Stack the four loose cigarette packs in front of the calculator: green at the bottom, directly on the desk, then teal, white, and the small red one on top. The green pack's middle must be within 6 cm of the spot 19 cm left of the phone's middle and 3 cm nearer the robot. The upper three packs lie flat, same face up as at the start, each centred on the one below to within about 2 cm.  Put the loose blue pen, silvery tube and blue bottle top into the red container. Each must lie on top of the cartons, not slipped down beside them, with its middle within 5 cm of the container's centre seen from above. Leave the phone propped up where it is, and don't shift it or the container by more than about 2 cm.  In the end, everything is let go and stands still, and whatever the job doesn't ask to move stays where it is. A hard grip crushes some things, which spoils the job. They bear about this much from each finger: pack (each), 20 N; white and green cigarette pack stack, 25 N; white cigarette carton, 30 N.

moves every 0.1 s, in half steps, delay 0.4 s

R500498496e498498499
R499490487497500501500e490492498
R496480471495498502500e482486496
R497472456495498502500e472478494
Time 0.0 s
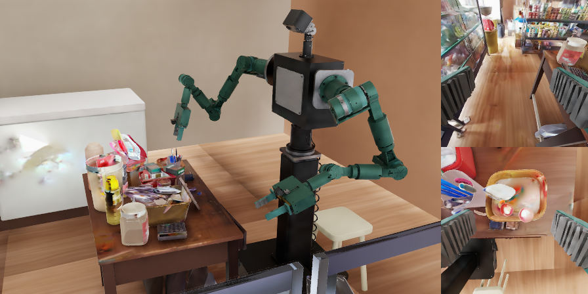C520 R440680785477597492469501595080e490657823 L536674573412535469466498594080e669656621

R499464446494498504500e465472491
R502458439493496506500e461466490
R507454434492498505500e457460488
R514450435492498504500e455454490
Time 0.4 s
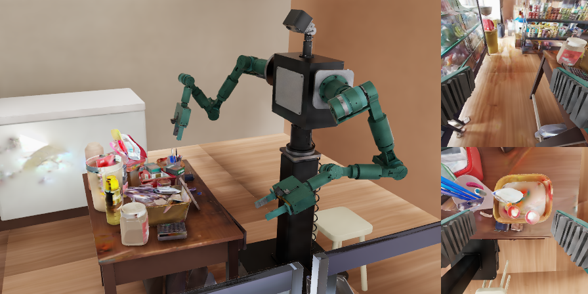C520 R440677779476596489468503595080e487655822 L536674573412535469466498594080e669656621

R520450439495498502500e452446491
R526454448495498502500e453442493
R529458455497500501500e455440496
R533462468500504500500e455434496
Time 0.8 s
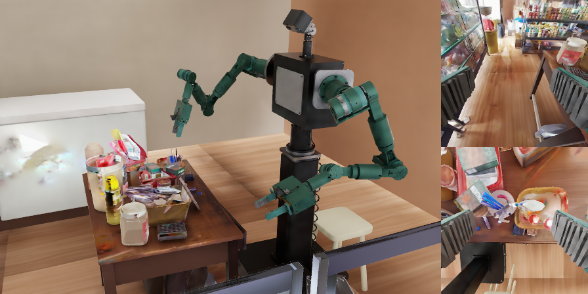C520 R441668764473595482466508594080e479648819 L536674573412535469466498594080e669656621

R535468481502504501500e459432502
R532474495504506500500e464432506
R531480507505510498500e467432507
R530484517507512498500e471432510
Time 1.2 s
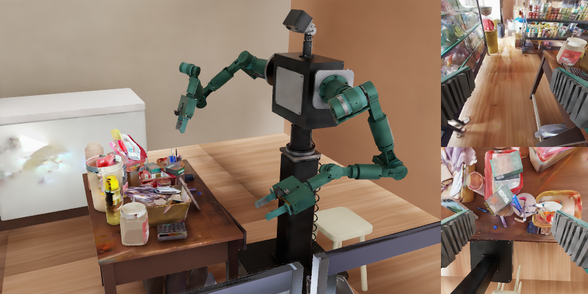C520 R448659752472594479466511594080e469636817 L536674573412535469466498594080e669656621

R524488526509514499500e475434510
R520492533509516499500e480438514
R516494536509516499500e484442515
R513494539509516499500e488450515
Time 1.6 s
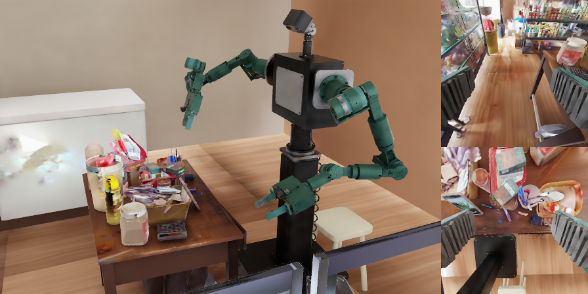C520 R456654751472594483472509596080e462621817 L536674573412535469466498594080e669656621

R509496538509516499500e491458514
R507498533507512498500e493466512
R504498525504510500500e496476511
R501498515502508501500e498486506
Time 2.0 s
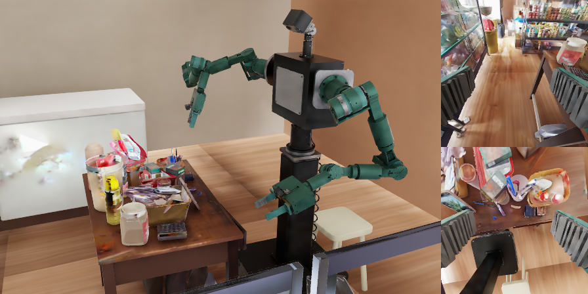C520 R461653757471595492483503599080e458609819 L536674573412535469466498594080e669656621

R499498508e499494504
R498498506
R498498506
R498498506
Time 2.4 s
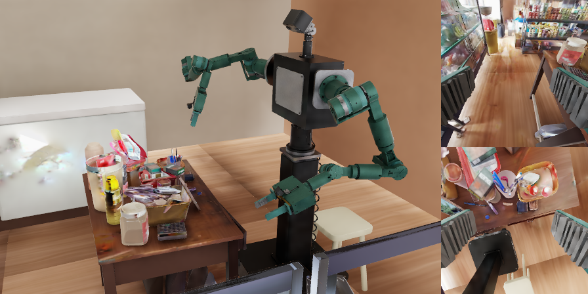C520 R463652762471596498491499600080e456602821 L536674573412535469466498594080e669656621

R499500504
R499500502
hold
R494502493500502500500e500502494
R483512470496510499500e501512479
R472526443494522498500e503526458
R460542425492530499500e507538441
R452558416493536502500e513546432
R450572417497540501500e519552420
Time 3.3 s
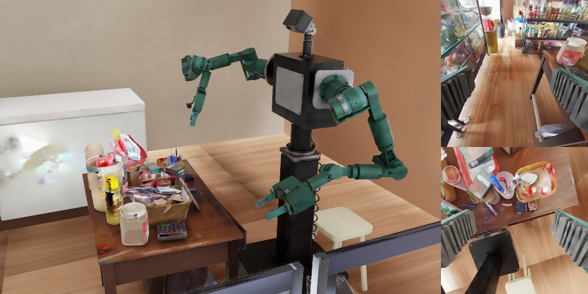C520 R461653762471596499495500600080e456603820 L536674573412535469466498594080e669656621

R453584425501540503500e526556418
R461592439504538506500e533554418
R470594455508534507500e537552424
R481588471510530508500e540546434
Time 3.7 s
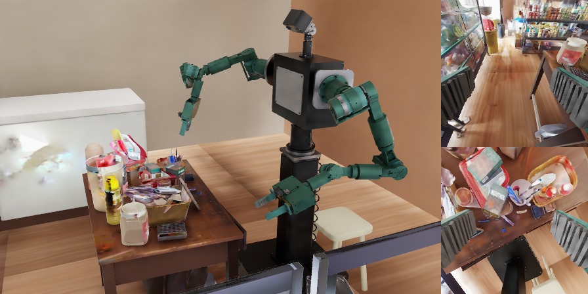C520 R452663746470596501520505598080e458610808 L536674573412535469466498594080e669656621

R491574484512522509500e536536443
R496556492510516508500e529526457
R500532496505510504500e518516475
R501512498e508506490
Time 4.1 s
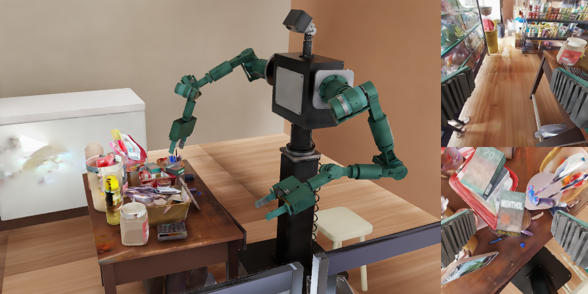C520 R443682734468594513546503589080e465621792 L536674573412535469466498594080e669656621

hold
hold
hold
hold
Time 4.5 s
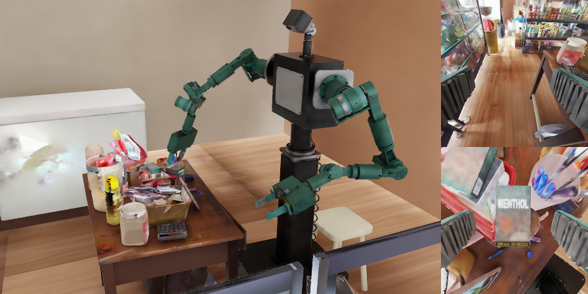C520 R442692733466591522555500583080e470626784 L536674573412535469466498594080e669656621

R503512499500500500495
R503524497500500500495
R503526497
R505526498500502500500
R503518497
R503518499500500500495
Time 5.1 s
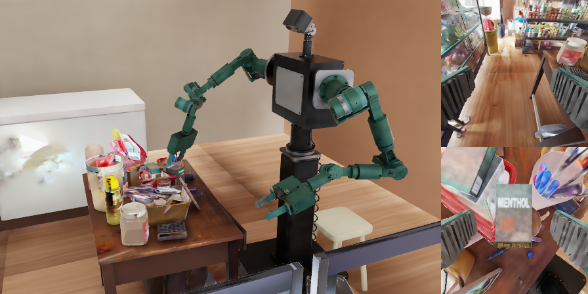C520 R442694732466591522555501583077e471627784 L536674573412535469466498594080e669656621

R500526500500500500495
R500518500
R502510501500500500493
R500512500500500500495
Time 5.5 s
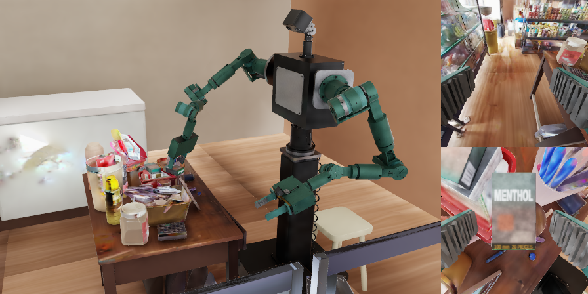C520 R443698731466591522556501583075e473629783 L536674573412535469466498594080e669656621

R500510500500500500493
R500506500502500501493
R500504500500500500493
R500502500500500500493
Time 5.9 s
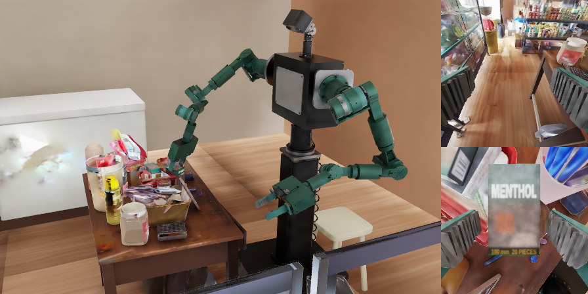C520 R443702731466591522556501583069e473631783 L536674573412535469466498594080e669656621

R502500501500500500493
R500500500500500500493
R500500500500500500493
R500500500500500500493
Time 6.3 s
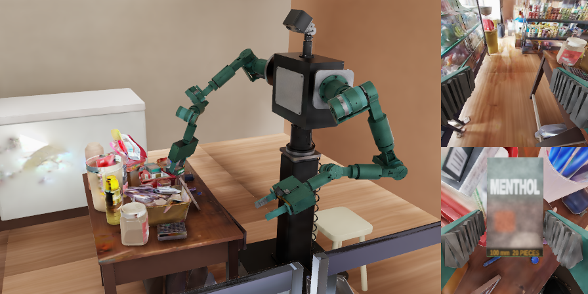C520 R443703731466591523556501583060e474631782 L536674573412535469466498594080e669656621

R500500500500500500493
R501500498500500500495
hold
hold
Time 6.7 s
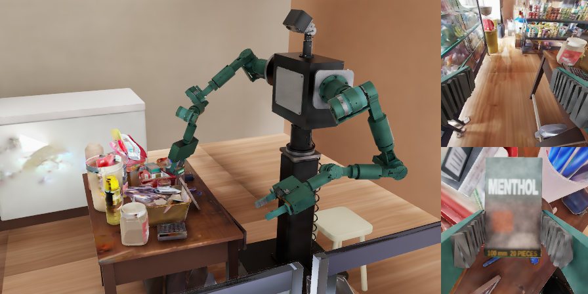C520 R443703731466591523556501583051e474631782 L536674573412535469466498594080e669656621

hold
R503494499500500500507
R503488497
R509472493
R516458491
R531446473500488500500
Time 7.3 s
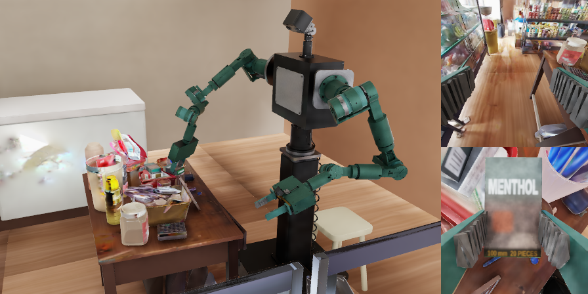C520 R443703731466591523556500583049e474631782 L536674573412535469466498594080e669656621

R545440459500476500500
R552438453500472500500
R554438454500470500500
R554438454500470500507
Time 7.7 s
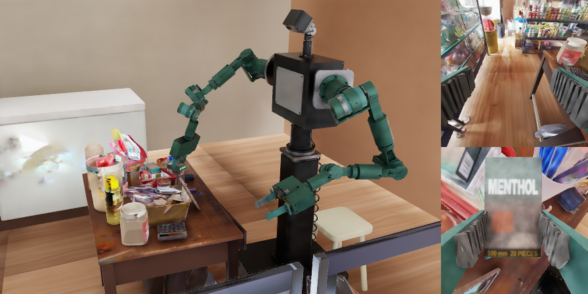C520 R446697730466591522555500584049e473629781 L536674573412535469466498594080e669656621

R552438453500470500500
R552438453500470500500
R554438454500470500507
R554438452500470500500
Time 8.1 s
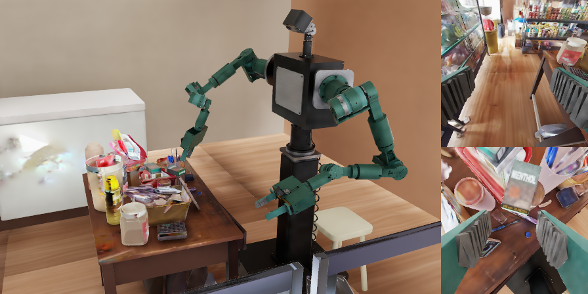C520 R457683720462591515536500593047e474624775 L536674573412535469466498594080e669656621

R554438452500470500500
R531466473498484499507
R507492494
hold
